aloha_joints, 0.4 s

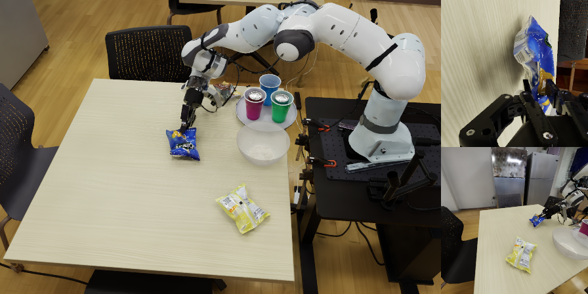R joints -15 68 -11 -73 74 100 -53, 685 -52 61, 20 86 -47, 12 46 88, 26. Camera 467 919 1077, 5 -66 -75, -100 -8 0
[-0.262, 1.186, -0.193, -1.269, 1.294, 1.750, -0.917, 0.30]

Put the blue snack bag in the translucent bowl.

[-0.258, 1.158, -0.185, -1.302, 1.314, 1.775, -0.921, 0.19]
